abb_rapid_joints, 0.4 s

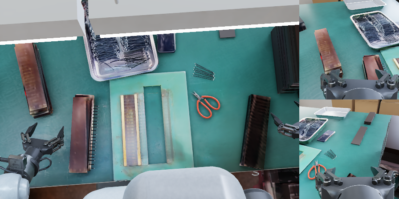R joints 83 -74 -86 117 4 -31 -79, 293 -448 200, 75 31 -59, 37 -93 -1, 89. L joints 119 -61 -67 -139 -33 42 16, 291 318 184, 72 -17 -67, -21 -98 3, 89. Camera 115 3 1313, 21 -2 -98, -7 -100 0
T_ROB_R: MoveAbsJ [83.2,-74.3,-85.6,116.9,3.7,-30.5,-79.2], vmax, fine, tool0;
T_ROB_R: g_MoveTo 89.4;
T_ROB_L: MoveAbsJ [119.0,-61.5,-67.0,-138.9,-32.9,41.6,15.9], vmax, fine, tool0;
T_ROB_L: g_MoveTo 89.4;

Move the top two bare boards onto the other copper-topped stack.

T_ROB_L: MoveAbsJ [88.3,-20.6,-24.6,-139.5,-96.8,41.5,-53.0], vmax, fine, tool0;
